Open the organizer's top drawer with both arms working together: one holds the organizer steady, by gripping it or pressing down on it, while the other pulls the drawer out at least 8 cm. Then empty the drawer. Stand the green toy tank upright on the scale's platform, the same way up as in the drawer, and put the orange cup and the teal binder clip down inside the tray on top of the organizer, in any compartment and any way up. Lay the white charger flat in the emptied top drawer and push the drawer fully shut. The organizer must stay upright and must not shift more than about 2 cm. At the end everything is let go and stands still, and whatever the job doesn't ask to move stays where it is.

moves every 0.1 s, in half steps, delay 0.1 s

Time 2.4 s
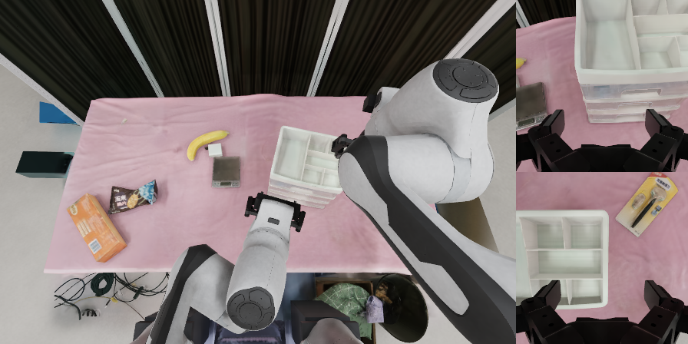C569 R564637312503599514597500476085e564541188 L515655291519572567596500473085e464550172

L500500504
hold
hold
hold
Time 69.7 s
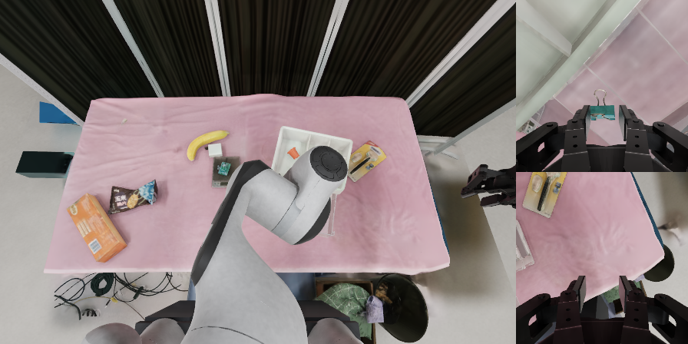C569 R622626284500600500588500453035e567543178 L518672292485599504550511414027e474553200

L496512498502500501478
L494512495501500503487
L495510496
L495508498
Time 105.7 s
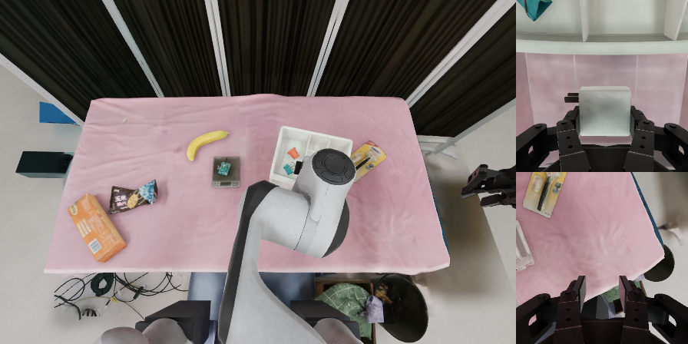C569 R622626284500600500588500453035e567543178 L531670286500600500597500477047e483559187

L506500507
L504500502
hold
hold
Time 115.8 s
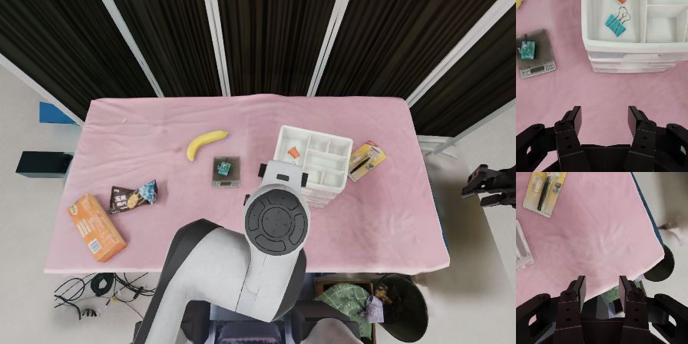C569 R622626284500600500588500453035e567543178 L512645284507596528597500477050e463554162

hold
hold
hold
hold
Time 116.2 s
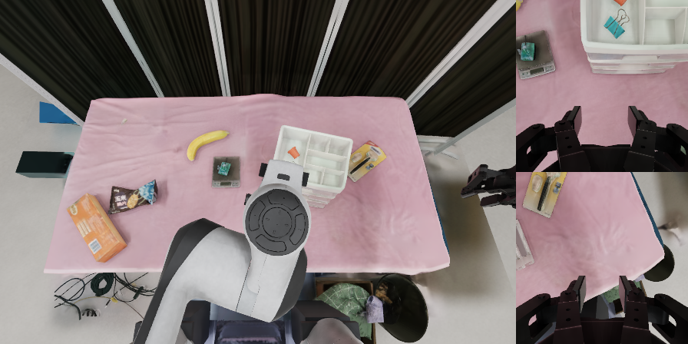C569 R622626284500600500588500453035e567543178 L512645284507596529597499477050e463553162

hold
hold
hold
hold
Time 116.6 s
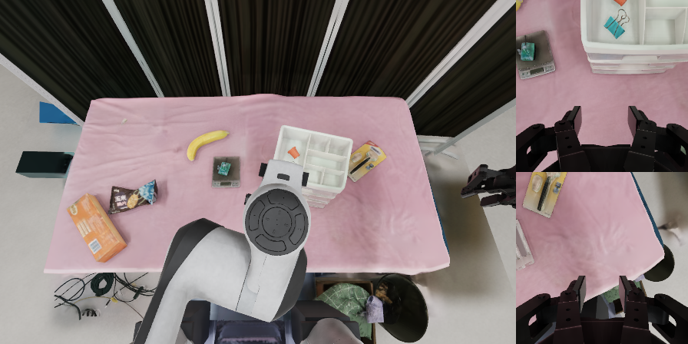C569 R622626284500600500588500453035e567543178 L512645285507596529597499477050e463553162

hold
hold
hold
hold
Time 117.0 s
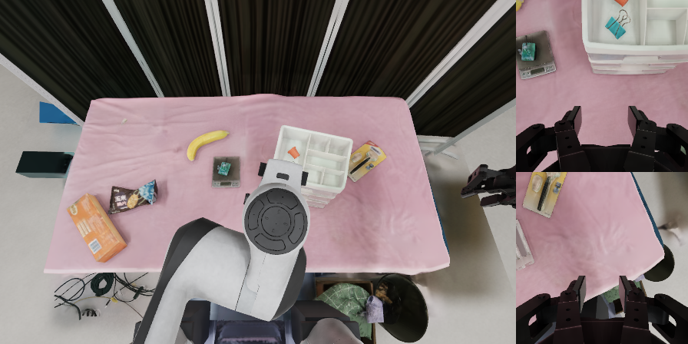C569 R622626284500600500588500453035e567543178 L512645285507596529597499477050e463553162

done
